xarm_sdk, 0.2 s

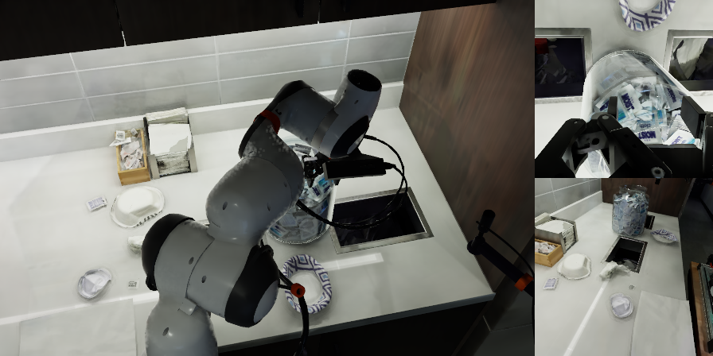R 464 -336 289, 8 14 -99, -9 99 14, 63. Camera -359 -95 1322, 63 -8 -77, -13 -99 0
arm.set_servo_cartesian([463.9, -335.7, 289.5, 172.2, 5.5, -175.8])
arm.set_gripper_position(610)

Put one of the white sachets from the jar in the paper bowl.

arm.set_servo_cartesian([498.1, -323.8, 302.5, 176.4, 6.6, -176.2])
arm.set_gripper_position(615)
